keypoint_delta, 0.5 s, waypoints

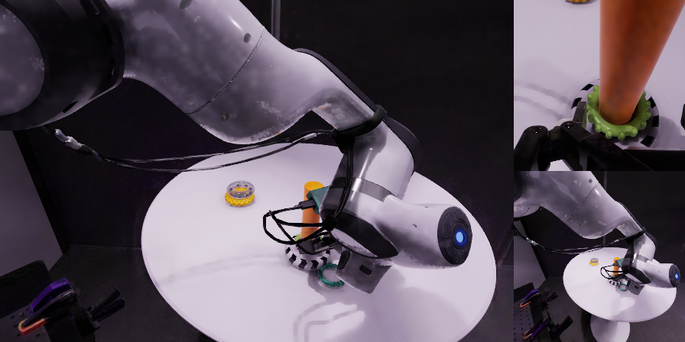R 134 463 529, -30 63 72, 92 -1 40, 84. Camera 525, 0 48 87, 100 0 0

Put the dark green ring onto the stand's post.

R529501431503502497494503495
